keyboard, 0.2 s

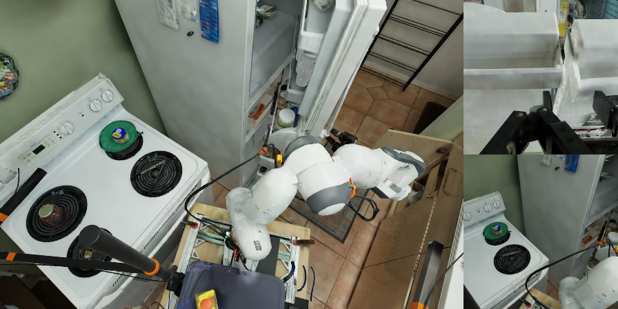R 419 865 609, -64 -2 77, 2 -100 0, 50. Camera 1138, 0 86 51, 100 0 0

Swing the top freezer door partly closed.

> a24 w4 q1
